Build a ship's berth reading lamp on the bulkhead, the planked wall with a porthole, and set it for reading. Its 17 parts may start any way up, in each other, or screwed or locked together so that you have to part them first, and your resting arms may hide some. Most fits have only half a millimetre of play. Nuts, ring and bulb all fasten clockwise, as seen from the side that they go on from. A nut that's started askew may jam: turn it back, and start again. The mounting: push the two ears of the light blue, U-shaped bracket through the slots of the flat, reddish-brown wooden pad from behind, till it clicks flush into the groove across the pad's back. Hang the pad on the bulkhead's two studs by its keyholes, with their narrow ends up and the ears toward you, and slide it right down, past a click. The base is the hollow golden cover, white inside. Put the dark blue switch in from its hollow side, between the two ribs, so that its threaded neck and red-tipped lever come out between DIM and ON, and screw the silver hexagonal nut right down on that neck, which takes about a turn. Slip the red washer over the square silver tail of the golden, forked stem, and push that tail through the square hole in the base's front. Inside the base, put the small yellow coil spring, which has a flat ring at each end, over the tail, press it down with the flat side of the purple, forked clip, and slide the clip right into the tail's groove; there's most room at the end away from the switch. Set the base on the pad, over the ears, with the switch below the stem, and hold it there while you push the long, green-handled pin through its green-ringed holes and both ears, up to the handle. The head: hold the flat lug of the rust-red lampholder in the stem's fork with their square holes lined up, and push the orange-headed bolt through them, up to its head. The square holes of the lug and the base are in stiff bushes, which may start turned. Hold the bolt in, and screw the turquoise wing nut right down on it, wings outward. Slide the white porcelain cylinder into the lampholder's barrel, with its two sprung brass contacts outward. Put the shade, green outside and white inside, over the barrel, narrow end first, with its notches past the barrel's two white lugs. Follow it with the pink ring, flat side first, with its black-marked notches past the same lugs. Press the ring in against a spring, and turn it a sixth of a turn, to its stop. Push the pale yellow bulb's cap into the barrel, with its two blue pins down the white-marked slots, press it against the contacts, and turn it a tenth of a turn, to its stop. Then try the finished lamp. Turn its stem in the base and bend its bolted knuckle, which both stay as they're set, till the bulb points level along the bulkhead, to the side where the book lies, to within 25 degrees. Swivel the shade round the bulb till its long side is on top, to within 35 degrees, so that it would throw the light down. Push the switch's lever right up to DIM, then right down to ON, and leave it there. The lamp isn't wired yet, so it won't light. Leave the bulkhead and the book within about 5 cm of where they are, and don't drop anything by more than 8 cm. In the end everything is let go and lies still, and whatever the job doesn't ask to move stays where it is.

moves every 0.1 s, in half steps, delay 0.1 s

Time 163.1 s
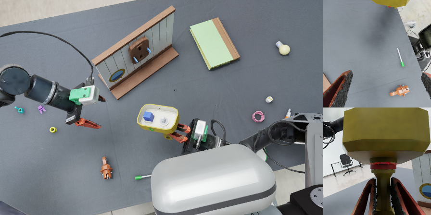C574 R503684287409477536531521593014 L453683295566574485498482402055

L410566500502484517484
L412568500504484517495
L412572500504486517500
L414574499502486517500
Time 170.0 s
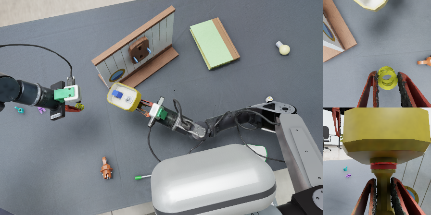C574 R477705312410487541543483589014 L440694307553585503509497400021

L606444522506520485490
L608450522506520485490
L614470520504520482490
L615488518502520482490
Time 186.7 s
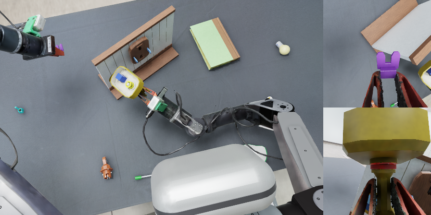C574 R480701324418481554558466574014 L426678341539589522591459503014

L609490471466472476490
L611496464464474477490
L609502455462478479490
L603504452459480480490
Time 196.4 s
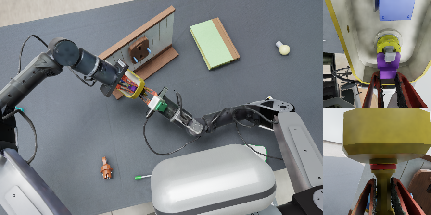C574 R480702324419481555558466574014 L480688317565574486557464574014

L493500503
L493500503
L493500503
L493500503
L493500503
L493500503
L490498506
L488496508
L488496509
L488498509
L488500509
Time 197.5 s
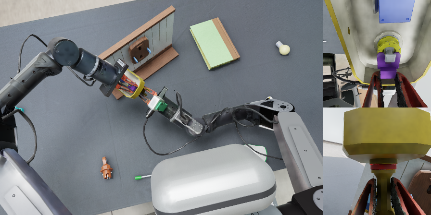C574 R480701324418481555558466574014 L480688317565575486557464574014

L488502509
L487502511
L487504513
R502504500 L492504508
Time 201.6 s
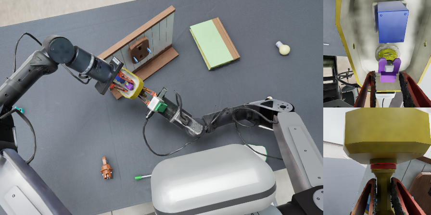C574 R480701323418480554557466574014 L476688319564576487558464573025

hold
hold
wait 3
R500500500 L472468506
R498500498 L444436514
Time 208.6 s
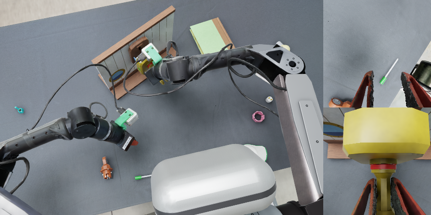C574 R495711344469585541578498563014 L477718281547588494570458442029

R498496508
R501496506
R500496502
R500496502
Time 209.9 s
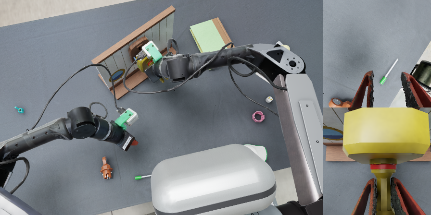C574 R495711345469585542578498562014 L477718281547588494570458442029

R491500510
R490500508
R490500508
R492500506
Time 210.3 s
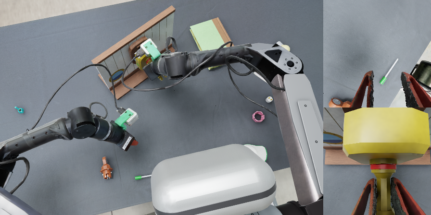C574 R493710348469585543578498562014 L477718281547588494570458442029

R492500506
R492500508
R492500508
R492500508
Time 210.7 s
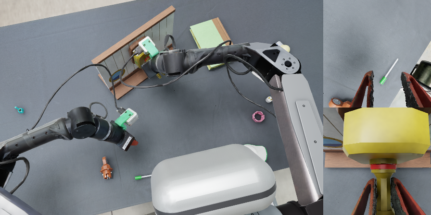C574 R492710350469585543578498562014 L477718281547588494570458442029

R490500510
R492500508
R495498505
R500500500
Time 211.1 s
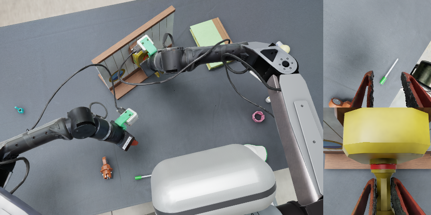C574 R491711350469586542579498562014 L477718281547588494570458442029

hold
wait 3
L497530467514518501500
L494562435529536500500
L494578408529544498500
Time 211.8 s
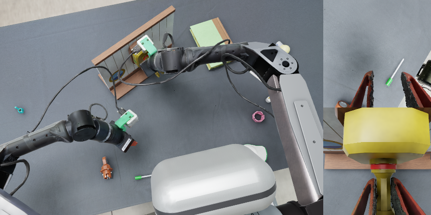C574 R491711350469585542578498562014 L476723277546589498562466429029

L492580410529542500500
L492578410529542500500
L494578408529542500500
L495578406527540500500
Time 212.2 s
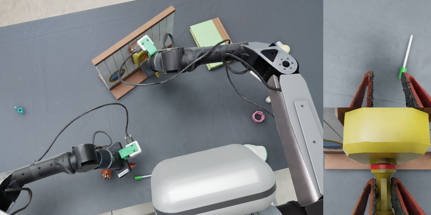C574 R491711350469585542578498562014 L474739263545589506535488407029

L495578405527542500500
L498548436513522499500
L500518465
L503498495
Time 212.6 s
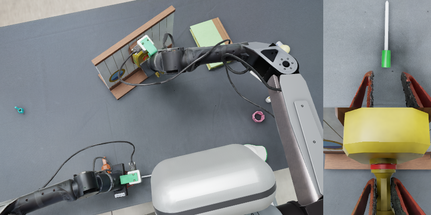C574 R491711350469585542578498562014 L472749250546589508518499402029

L504496499
L506496501
L506496501
L504496501
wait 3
L506512501502500498500
L511520505
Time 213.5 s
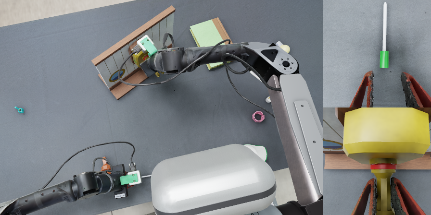C574 R491711350469585542578498562014 L473749251546588509518500402029

L512524503501500496500
L510518502
L504518501
L506516501
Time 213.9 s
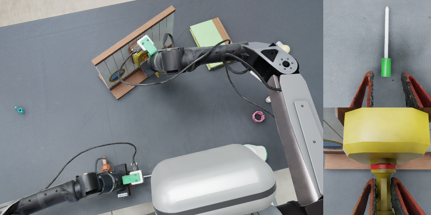C574 R491711350469585542578498562014 L475751251549587510518501402029

L508516502
L508518500
L508518502
L506514499
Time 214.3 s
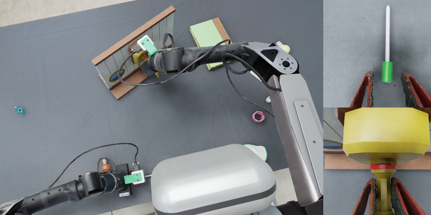C574 R491711350469585542578498562014 L477754251549587510518501402029

L504508501
L500504500
L498504500
L498504500
L498504500
hold
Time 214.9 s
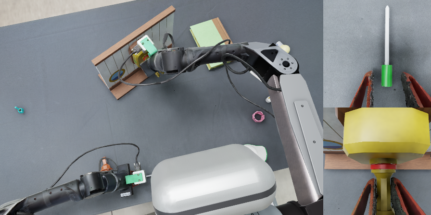C574 R491711350469585542578498562014 L477755251549587510518501402029

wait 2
L502502500
L502506500
L504506501
L502506500
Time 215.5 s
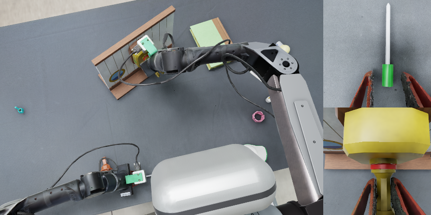C574 R491711350469585542578498562014 L477756251548587510518501402029

L502508500
L502508500
L502508498
L502510498
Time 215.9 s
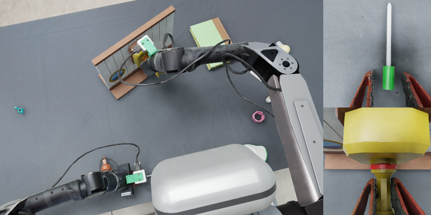C574 R491711350469585542578498562014 L478757252549586510518501402029

L500500500
hold
L498500500
hold
L498500502500500500471
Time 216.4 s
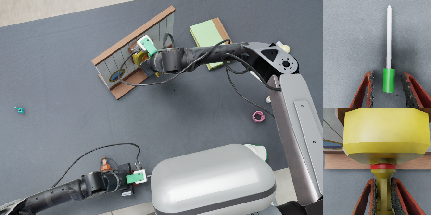C574 R491711350469585542578498562014 L478757252550586510518501402029

L498500500500500500471
L498500502502500500485
L498500502500500500490
L498500500500500500490
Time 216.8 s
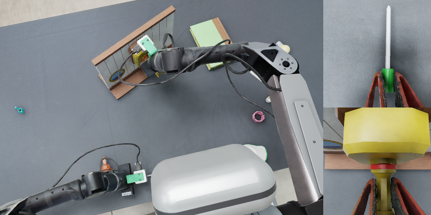C574 R491711350469585542578498562014 L478757252550586510518501402011

L498500500500500500490
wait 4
L496460516507498504490
L491420529517496508490
L486420562536496512490
L480442586549494517490
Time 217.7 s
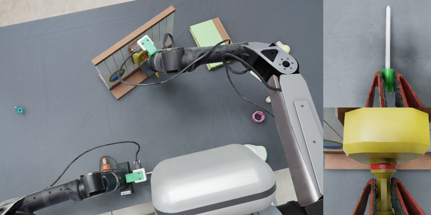C574 R491711350469585542578498562014 L477749256546587518520509402011

L480460588549490519490
L485462583549492519490
L487464585549492519490
L487466585549490519490
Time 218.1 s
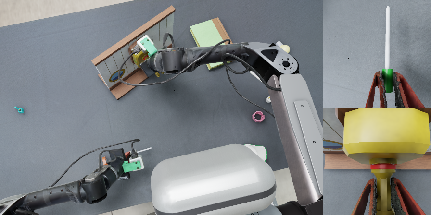C574 R491711350469585542578498562014 L469740278526579556521552417011

L487468583547492519490
L490470582547494519490
L483472584549492519490
L483472582547490519490
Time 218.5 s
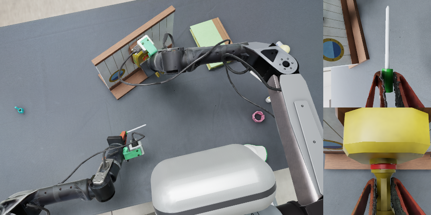C574 R491711350469585542578498562014 L465732293514559579517578439011

L485472583547490519490
L489472584549492519490
L489474584549492519490
L489474586547492519490
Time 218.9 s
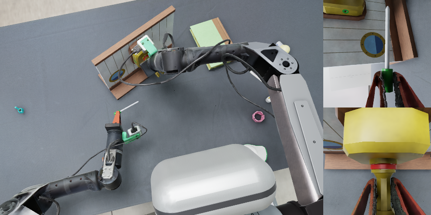C574 R491711350469585542578498562014 L459724313498523597504597477011

L488468588549492519490
L486464589549492519490
L498468592543492518490
L509466596539492517490
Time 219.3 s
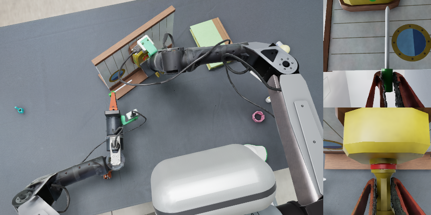C574 R491711350469585542578498562014 L454719330490490599489599509011

L519476562523498507490
L519488523508502500490
L510494502
L504496501
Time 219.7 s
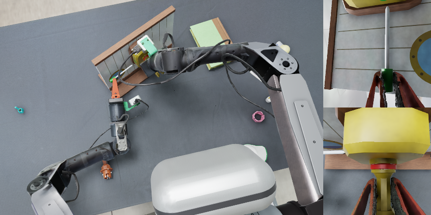C574 R491711350469585542578498562014 L457717338490480597485597518011

L502496500
L502496498
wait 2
L505492507500498500490
L508484512498494500490
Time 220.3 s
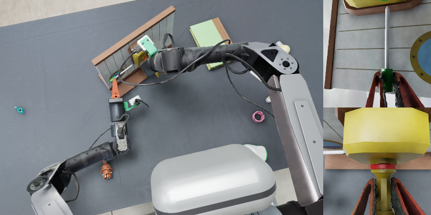C574 R491711350469585542578498562014 L456716338490480597485597519011

L508486512
L512490509
L509498506
L505502505
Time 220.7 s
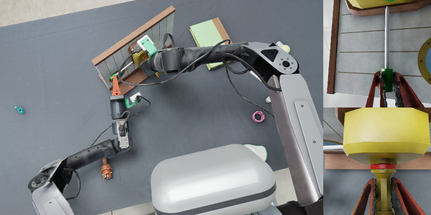C574 R491711350469585542578498562014 L457714340488480597486597518011

L505500503
L506500501
hold
hold
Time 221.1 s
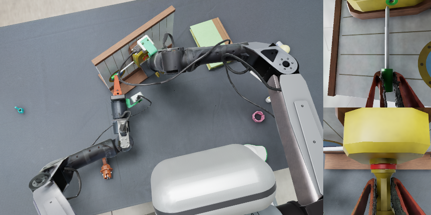C574 R491711350469585542578498562014 L458714340488480597486597518011

hold
hold
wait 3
L495504497498504502490
L491508494498506502490
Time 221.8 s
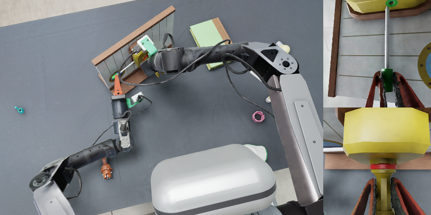C574 R491711350469585542578498562014 L459714340489480597486597518011

L488510491498506502490
L483508492
L492504498
L503500505
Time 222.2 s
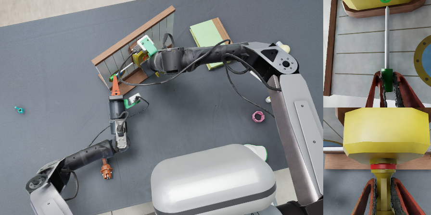C574 R491711350469585542578498562014 L457715340490482598485597517011

L507502506
L507500504
L507498504
L503500503
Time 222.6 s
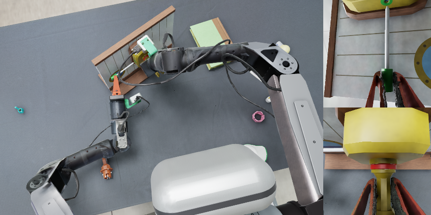C574 R491711350469585542578498562014 L458715340491481598485597517011

hold
hold
hold
L508500502
L511500505
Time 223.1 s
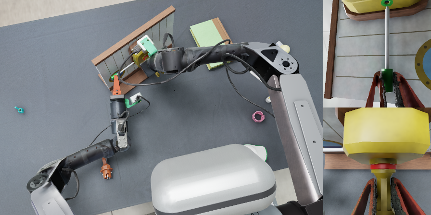C574 R491711350469585542578498562014 L458715340491481598485597517011

L515502507498502498490
L514500509
L512500511
L511500507
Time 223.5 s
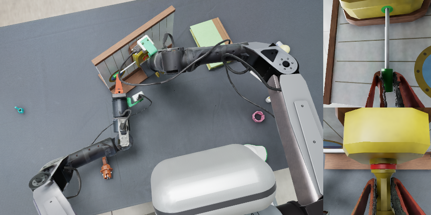C574 R491711350469585542578498562014 L460715342491482598486598517011

L513500507
L513500507
L515500507
L515500507
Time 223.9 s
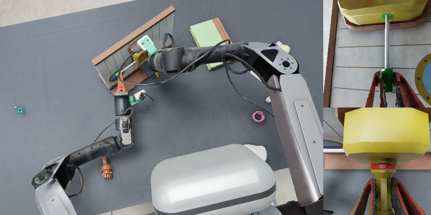C574 R491711350469585542578498562014 L462715343491482598486598517011

L517500508
L515500507
L517500508
L517500508
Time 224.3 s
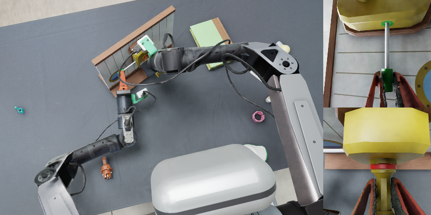C574 R491711350469585542578498562014 L464715345491482598486598517011

L517500506
L517500506
L519500508
L519500506
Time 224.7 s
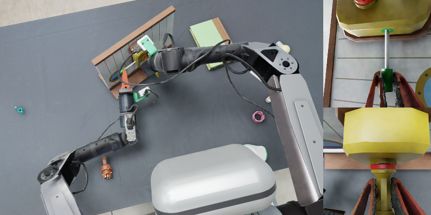C574 R491711350469585542578498562014 L466715346491482598486598517011

L519500506
L519502506
L519502506
L521500507
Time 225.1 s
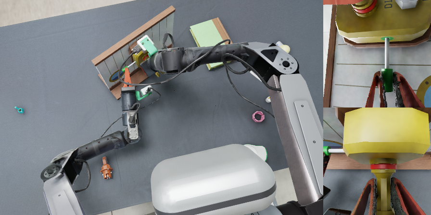C574 R491711350469585542578498562014 L467715348491482598486598517011

L521500507
L521502507
L521502507
L523502507
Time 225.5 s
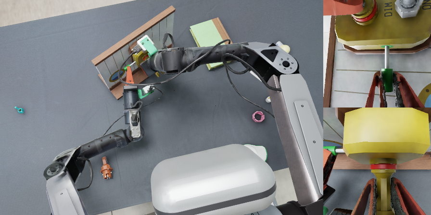C574 R491711350469585542578498562014 L470715349491482598486598517011

L521502505
L523502505
L523502507
L525502506
